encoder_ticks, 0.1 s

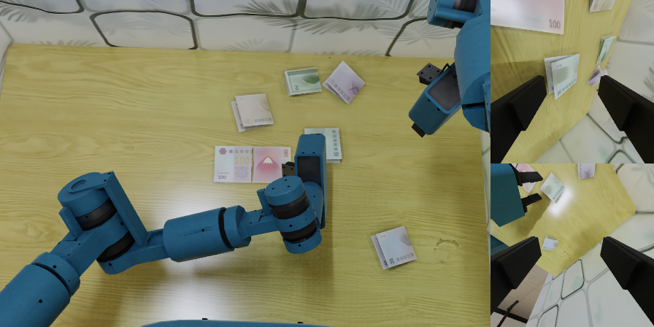R joints -115 -110 -94 102 -154 -56 125, 438 -279 287, -1 1 -100, 70 -71 -1, 68. L joints 33 114 155 72 -7 -92 16, 435 -115 65, 67 -14 -73, 74 11 66, 58. Camera 66 5 1229, 28 1 -96, 4 -100 0
736,792,975,3209,294,1411,3471,68,2419,3343,3809,2863,1970,1005,2226,58

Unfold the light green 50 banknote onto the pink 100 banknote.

736,792,975,3209,294,1411,3471,69,2457,3350,3775,2850,2018,1028,2276,58
